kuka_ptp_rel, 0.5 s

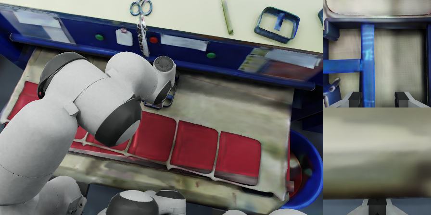R joints 92 73 -6 -135 -10 208 145, 27 0 -33, 2 0 -100, -1 -100 0, 0. L joints -34 63 4 -102 -14 166 -58, 524 29 57, 3 -1 -100, 100 -9 3, 38. Camera 157 -25 1015, 28 5 -96, 18 -98 0

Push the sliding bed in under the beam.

R: PTP_REL {A1 -6.27, A2 -0.22, A3 -0.91, A4 0.98, A5 -2.20, A6 -1.04, A7 -4.65}
L: PTP_REL {A1 0.01, A2 -6.60, A3 3.36, A4 -8.62, A5 4.47, A6 1.10, A7 8.27}
L: GRIP(37.6)
